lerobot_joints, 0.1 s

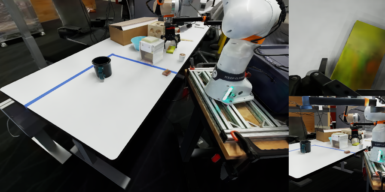R joints -57 44 -23 -94 20 108 0, 530 142 14, -45 -7 -89, -4 100 -6, 88. Camera -529 407 466, 75 -5 -66, -5 -100 1
{"j1.pos": -56.5, "j2.pos": 44.5, "j3.pos": -23.1, "j4.pos": -94.5, "j5.pos": 19.7, "j6.pos": 108.5, "j7.pos": 0.0, "grip.pos": 100}

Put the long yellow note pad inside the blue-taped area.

{"j1.pos": -56.0, "j2.pos": 43.5, "j3.pos": -23.2, "j4.pos": -96.3, "j5.pos": 19.7, "j6.pos": 110.0, "j7.pos": -0.2, "grip.pos": 100}
